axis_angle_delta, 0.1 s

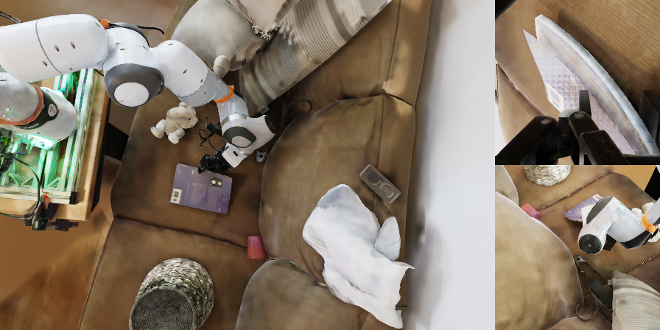R 431 -77 182, -66 -43 -62, 67 4 -74, 42. Camera 612 -225 1406, -2 15 -99, 100 10 0

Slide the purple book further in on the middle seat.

position: -0.1 0.0 0.2; rotation: 0.41 0.77 -0.49 0.3
